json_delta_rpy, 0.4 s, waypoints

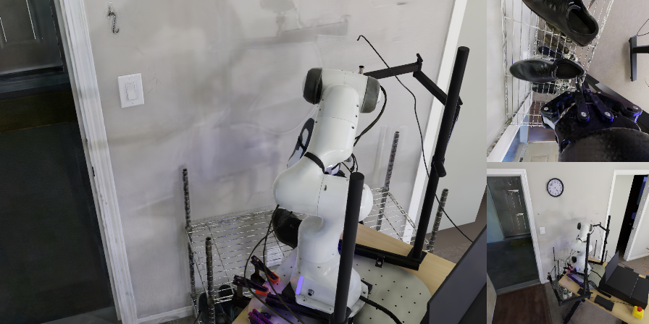R 229 -422 -120, -11 6 -99, -91 40 13, 6. Camera -508 1083 1397, 45 -65 -61, -82 -57 0

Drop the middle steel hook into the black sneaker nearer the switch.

{"arm": {"position": {"x": 7.2, "y": -17.1, "z": 0.5}, "rotation": {"roll": -1.1, "pitch": -0.4, "yaw": 2.4}, "grip": 0.00}}
